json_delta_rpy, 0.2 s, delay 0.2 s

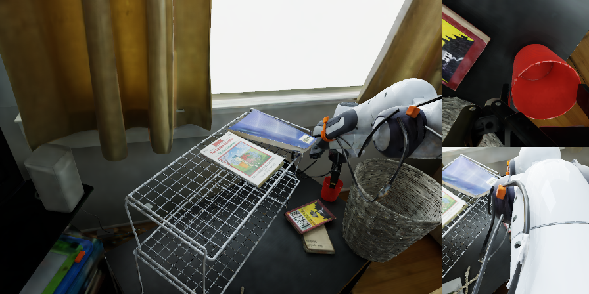R 622 -331 90, -13 -8 -99, 70 -71 -4, 75. Camera 11 445 870, 74 -31 -60, -34 -94 7

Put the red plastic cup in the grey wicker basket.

{"arm": {"position": {"x": -0.6, "y": 0.2, "z": 0.5}, "rotation": {"roll": -0.3, "pitch": -0.2, "yaw": 0.3}, "grip": 0.16}}
